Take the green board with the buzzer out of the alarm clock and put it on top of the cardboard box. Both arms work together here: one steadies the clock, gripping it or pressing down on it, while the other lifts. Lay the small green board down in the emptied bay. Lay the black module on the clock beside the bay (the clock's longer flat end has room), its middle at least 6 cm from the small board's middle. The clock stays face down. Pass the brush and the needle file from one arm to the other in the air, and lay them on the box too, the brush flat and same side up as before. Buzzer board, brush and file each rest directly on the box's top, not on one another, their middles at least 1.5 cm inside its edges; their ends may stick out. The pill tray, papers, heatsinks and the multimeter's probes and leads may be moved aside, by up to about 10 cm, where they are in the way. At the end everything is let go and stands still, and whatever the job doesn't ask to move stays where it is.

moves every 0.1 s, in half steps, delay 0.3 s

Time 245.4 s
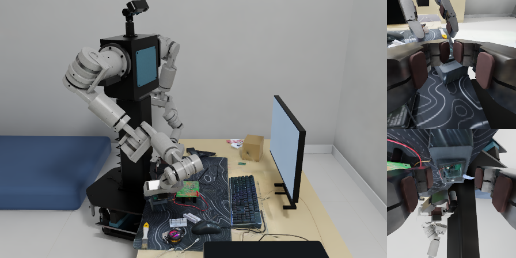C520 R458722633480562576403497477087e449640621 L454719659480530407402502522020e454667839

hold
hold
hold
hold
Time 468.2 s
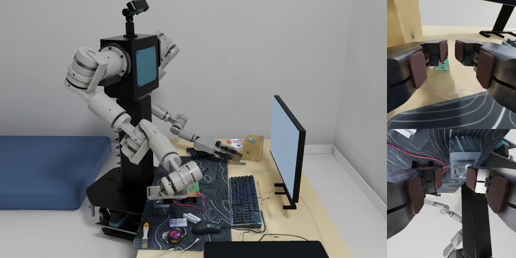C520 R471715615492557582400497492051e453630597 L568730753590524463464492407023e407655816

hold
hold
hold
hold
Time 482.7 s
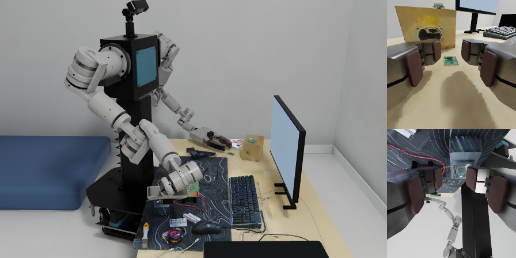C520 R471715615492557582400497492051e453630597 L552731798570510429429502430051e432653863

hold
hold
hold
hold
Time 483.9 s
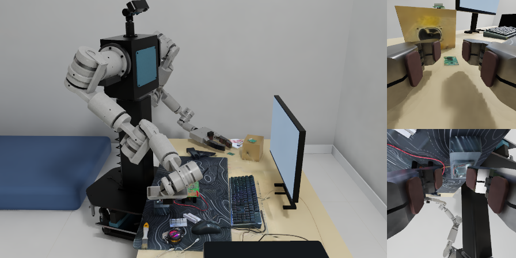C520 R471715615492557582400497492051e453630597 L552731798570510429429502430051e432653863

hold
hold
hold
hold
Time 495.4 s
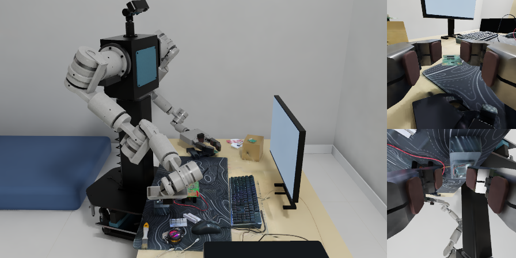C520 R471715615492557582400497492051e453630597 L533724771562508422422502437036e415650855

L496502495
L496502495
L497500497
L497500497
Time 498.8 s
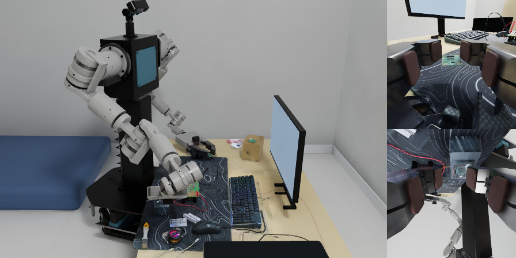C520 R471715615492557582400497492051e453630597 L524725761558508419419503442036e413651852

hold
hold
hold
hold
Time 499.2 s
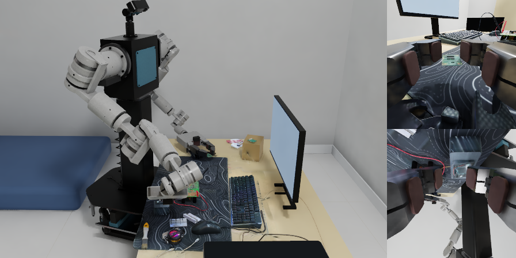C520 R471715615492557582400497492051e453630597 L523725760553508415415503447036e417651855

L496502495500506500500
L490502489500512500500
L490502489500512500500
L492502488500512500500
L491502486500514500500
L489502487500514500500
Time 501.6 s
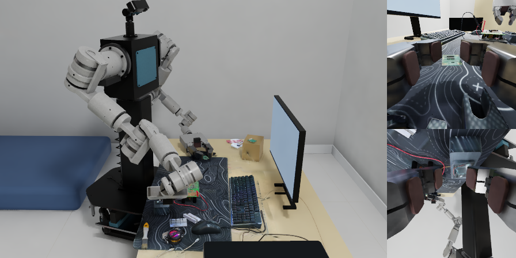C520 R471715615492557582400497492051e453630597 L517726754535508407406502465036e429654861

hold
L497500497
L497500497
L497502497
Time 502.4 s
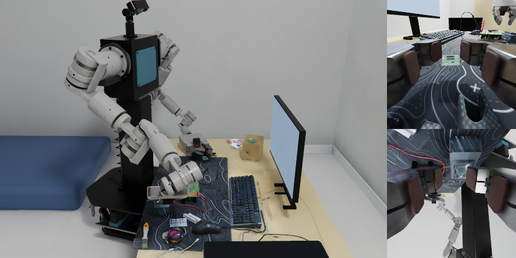C520 R471715615492557582400497492051e453630597 L516727752535508407406502465036e429654860

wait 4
L499500498
L497500497
L497500497500498500500
L497500497
L497500497
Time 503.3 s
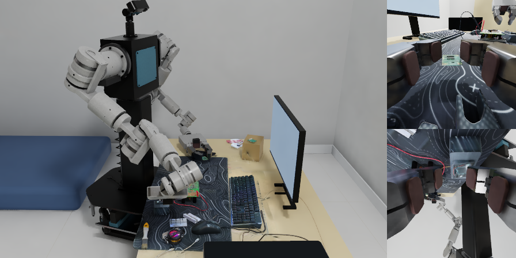C520 R471715615492557582400497492051e453630597 L516727752535508407406502465036e428654860

L497500497500498500500
hold
L497500497
L499500496500498500500
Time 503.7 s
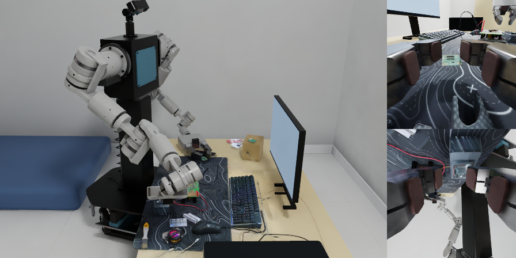C520 R471715615492557582400497492051e453630597 L515727751536508407407502464036e427654859

L499502496
L497500497
L497500497
L497502497500498500500
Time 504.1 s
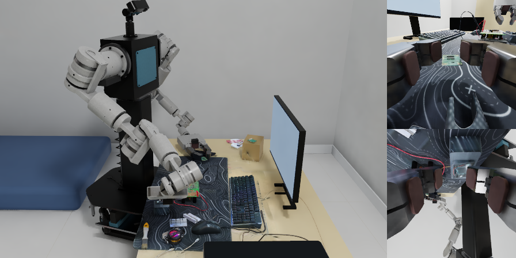C520 R471715615492557582400497492051e453630597 L514727751538508408407502462036e425653859

hold
L497500497
L497500497500498500500
hold
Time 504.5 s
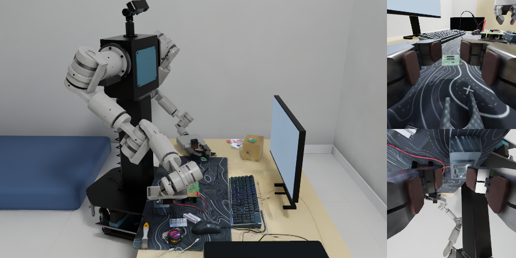C520 R471715615492557582400497492051e453630597 L514727750538508408408502462036e424653858

L499500496
L499500496500498500500
L497500499
L497500497
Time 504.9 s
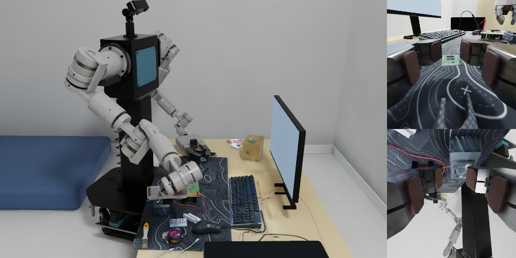C520 R471715615492557582400497492051e453630597 L513727749539508408408502461036e423653857

L497500497
L497500497500498500500
hold
L499502496
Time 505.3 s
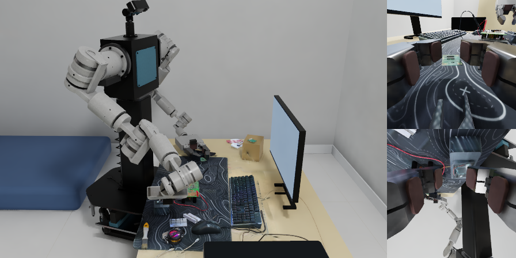C520 R471715615492557582400497492051e453630597 L513727749540508409408502460036e422653856

L499500496500498500500
L497500497
hold
L499500498500498500500
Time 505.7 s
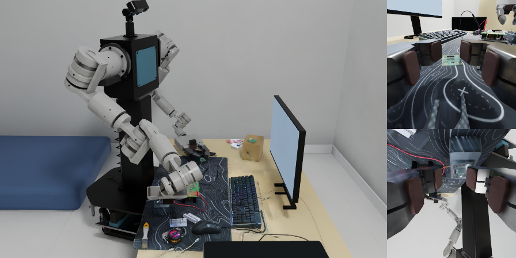C520 R471715615492557582400497492051e453630597 L512727748541508409409502459036e421653856

L499500496
L497500497
L497500497
L497500497500498500500
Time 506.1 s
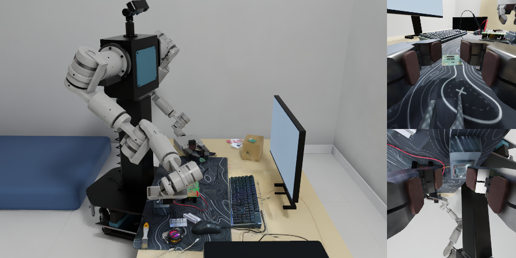C520 R471715615492557582400497492051e453630597 L512727748542508410409502458036e420653855

hold
L497500497
L497502497500498500500
hold
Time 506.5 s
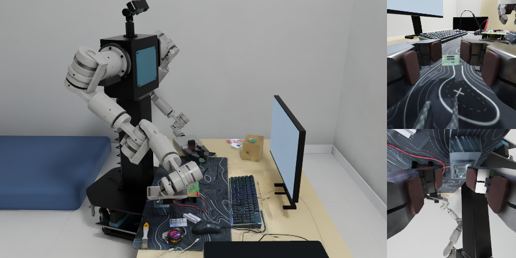C520 R471715615492557582400497492051e453630597 L511727747543508410410502457036e418653854

L499500496
L499500496500498500500
L497500497
hold
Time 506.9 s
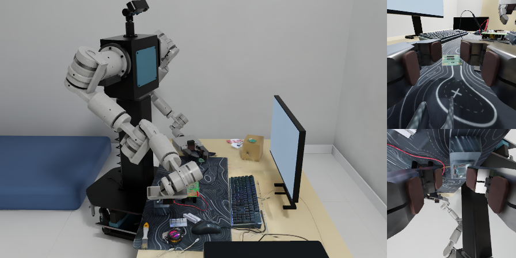C520 R471715615492557582400497492051e453630597 L511728747544508410410502456036e417652853

L497500497
L497500497500498500500
L497500497e491500486
L499500496
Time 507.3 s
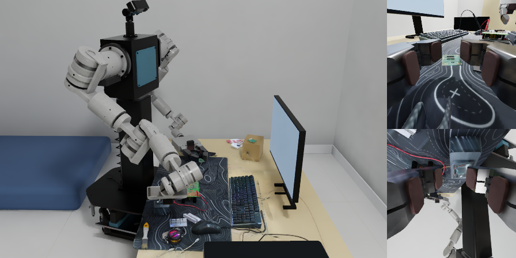C520 R471715615492557582400497492051e453630597 L510728746545508411410502456036e416652852

L501500497500498500500
L499500496
L497500497
L497500497500498500500
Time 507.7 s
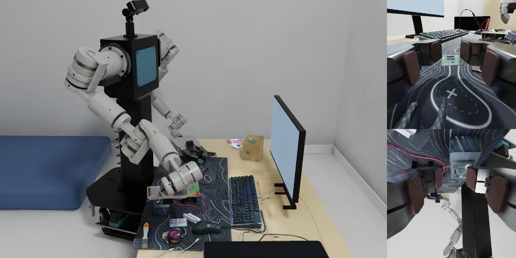C520 R471715615492557582400497492051e453630597 L510728745545508411411502455036e415652851

hold
L497500499
L497502497500498500500
L499502496
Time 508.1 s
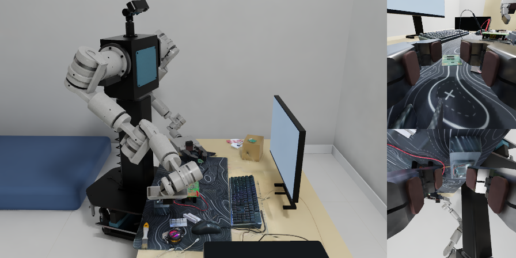C520 R471715615492557582400497492051e453630597 L509728745546508412411502454036e414652850

L499500496
L497500497500498500500
L497500497
hold
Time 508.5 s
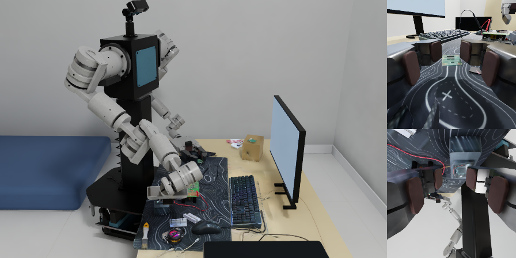C520 R471715615492557582400497492051e453630597 L509728744547508412412502453036e413652849

L499500498
L497500497500498500500
hold
hold
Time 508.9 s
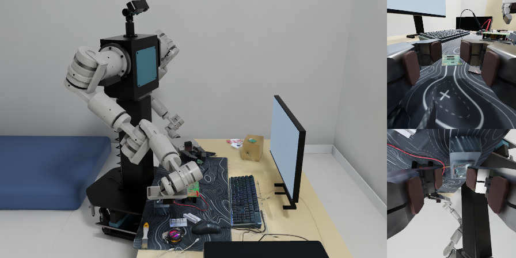C520 R471715615492557582400497492051e453630597 L508728744548508413412502452036e412652848

hold
hold
hold
L499502498
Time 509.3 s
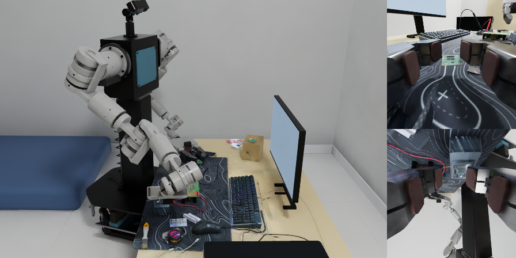C520 R471715615492557582400497492051e453630597 L508728743549508413413502451036e411651847

L497502497500498500500
L497500497
L497502497
L497502499
L497502497500498500500
L497502497e494502483
L497502497
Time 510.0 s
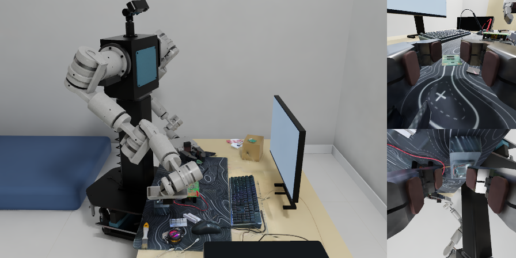C520 R471715615492557582400497492051e453630597 L507728743549508413413502451036e410651846

L499502498
L497502497500498500500
L497502497
L497502497
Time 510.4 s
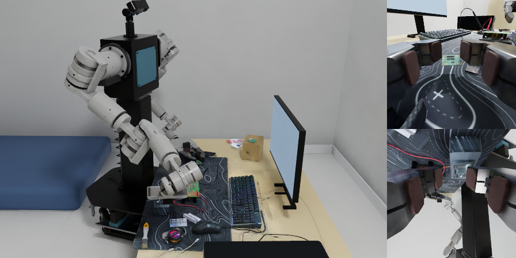C520 R471715615492557582400497492051e453630597 L507729742550508414414503450036e409651844

L497502499
L497502499500498500500
L497502497e494502483
L497502497
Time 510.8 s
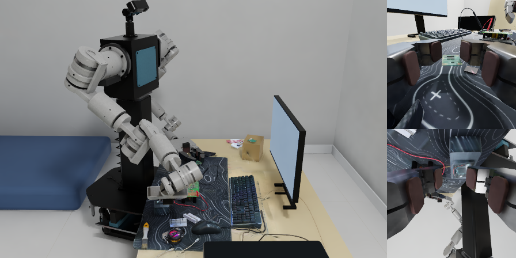C520 R471715615492557582400497492051e453630597 L506729742551508414414502449036e408651843

L499502498
L497502497500498500500
L497504497
L497502497
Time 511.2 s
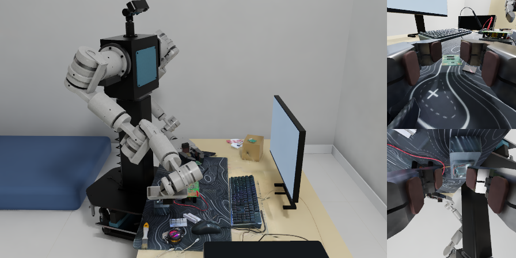C520 R471715615492557582400497492051e453630597 L505729741552508415414503448036e407651841

L497502497
L497502497500498500500
hold
L497502499
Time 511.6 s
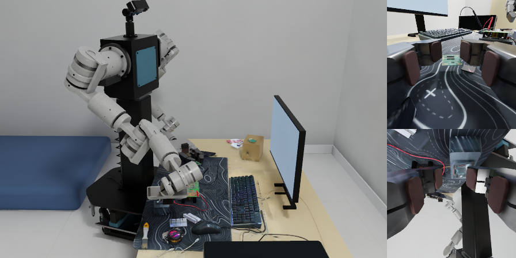C520 R471715615492557582400497492051e453630597 L505730741552508415415502448036e407651840

L497502497
L497502497500498500500e497500484
L497502497e497500484
L497502497
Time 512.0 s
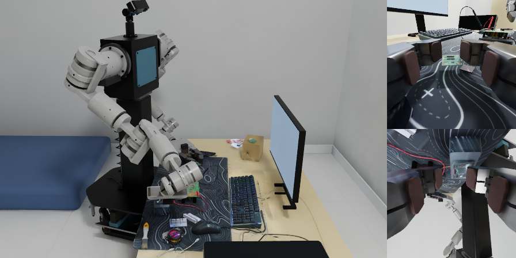C520 R471715615492557582400497492051e453630597 L505730740553508416415503447036e406651839

L497502497498498501500
L497502499
L497504497
L497502497
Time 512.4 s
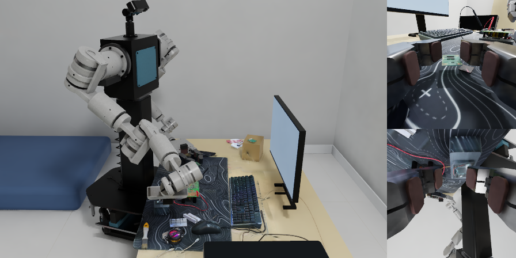C520 R471715615492557582400497492051e453630597 L504730740554508416416502446036e405651837

L497502497500498500500
hold
L499502496
L497502497
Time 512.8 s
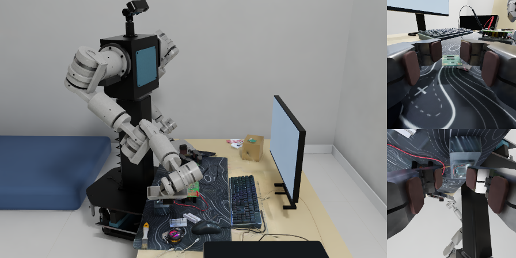C520 R471715615492557582400497492051e453630597 L503731739555508417416502445036e405651836

L497502497500498500500
L497502497
L497502497
L497502499
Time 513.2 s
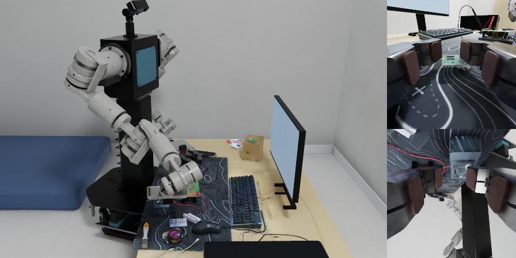C520 R471715615492557582400497492051e453630597 L503731739555507417417502445036e405651835

L497502499500498500500
L497502497
L497502497
L497502497
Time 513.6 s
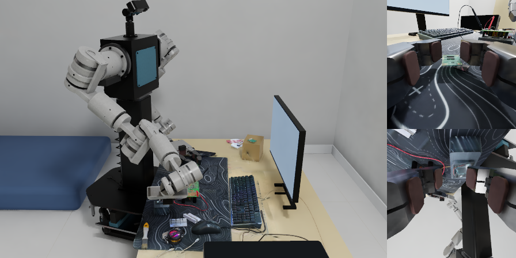C520 R471715615492557582400497492051e453630597 L502731738556507417417502444036e404651834

L497502497500498500500
L497502497
L497502497
L497502497
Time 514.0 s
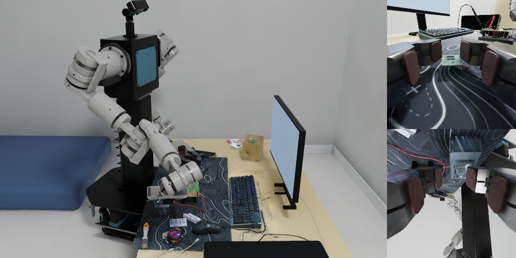C520 R471715615492557582400497492051e453630597 L502732738557507418418502443036e404651833

L497502497500498500500
L497502497
L497504497
L495504498
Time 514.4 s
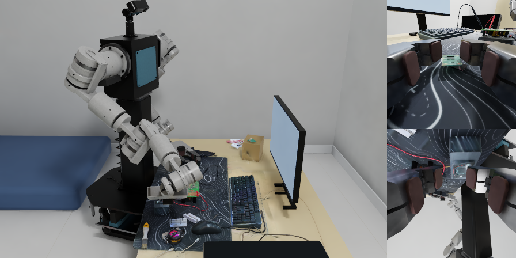C520 R471715615492557582400497492051e453630597 L501732737557507418418503443036e403651832

L495502498501498502500
hold
L497502497
L497502497
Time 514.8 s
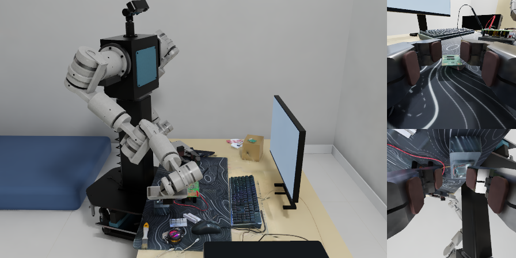C520 R471715615492557582400497492051e453630597 L501732737558507419419503442036e403651831

L497502497498498501500
L497502497
L497502497
L497504497
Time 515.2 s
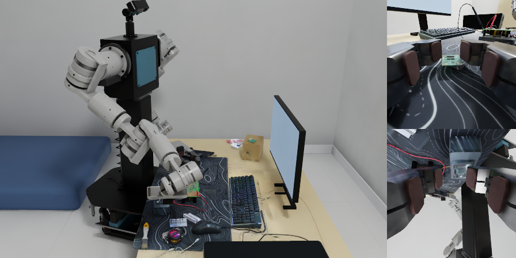C520 R471715615492557582400497492051e453630597 L501732737559507420419504441036e402650830

L497504497499498503500
L497502497
L495504498
L495504498
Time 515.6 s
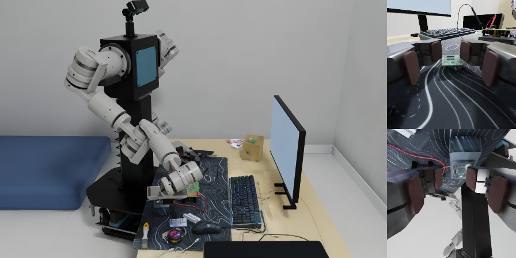C520 R471715615492557582400497492051e453630597 L500732736560507420420505440036e402650829

L495504498497498503500
L495504498
L497504497498498505500
L497504499498498505500
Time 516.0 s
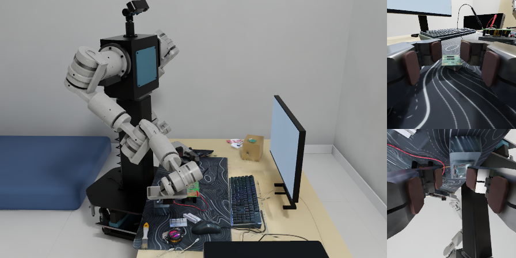C520 R471715615492557582400497492051e453630597 L500732735560506421420506440036e402650828

L497504499498498505500
L497504499
L497502499498500505500
hold
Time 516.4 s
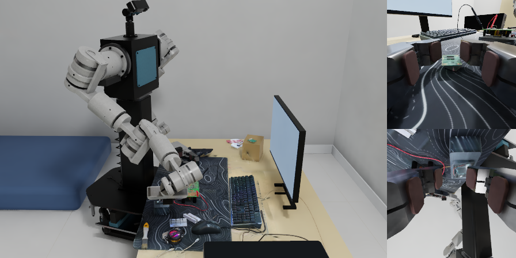C520 R471715615492557582400497492051e453630597 L500732735561506421421506439036e402650827

L498504501
L498504501
hold
hold
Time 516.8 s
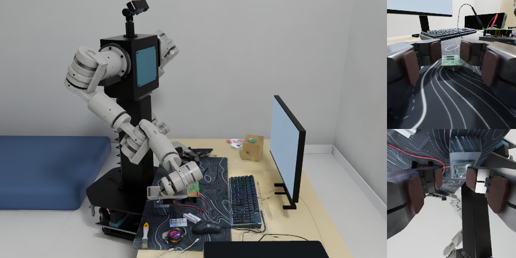C520 R471715615492557582400497492051e453630597 L500732735562506421421506439036e401650827

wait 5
L498504501498500507500
L497504499500500506500
L497504499500498506500
L497502499500498506500
L496502499500500506500
L497502499
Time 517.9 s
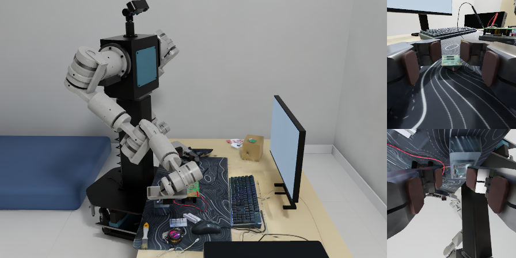C520 R471715615492557582400497492051e453630597 L500732735561508421421506439036e400649827

hold
L498504501499498504500
L498504501
L497502499502500506500
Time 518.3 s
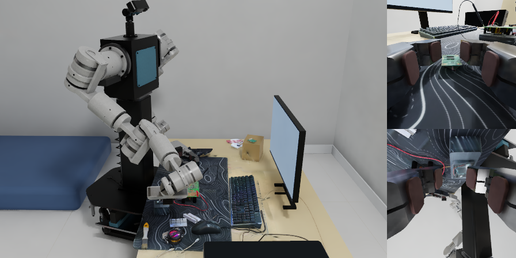C520 R471715615492557582400497492051e453630597 L499733735561510422421505439036e398648827

Le490492514
hold
L497502499501500504500
hold
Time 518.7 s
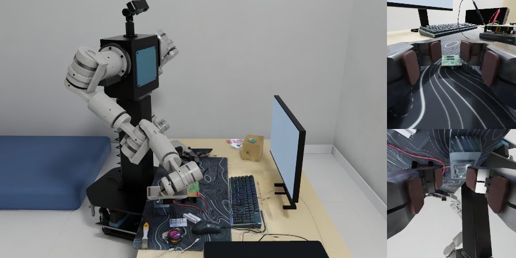C520 R471715615492557582400497492051e453630597 L500733735562513422421504438036e397646828

L497502499501498504500
hold
Le494494513
L500502500503500503500e493494517
